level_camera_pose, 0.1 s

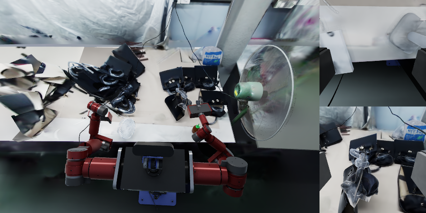R 257 1076 608, -13 35 93, 99 0 14, 78. L -434 1221 509, 2 100 2, 100 -2 -7, 78. Camera 1424, 0 89 46, 100 0 0
R564769402487535593599500514078 L391805377502600502600498493078

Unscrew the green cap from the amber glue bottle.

R565770402488536592599500513078 L391805377502600502600498493077
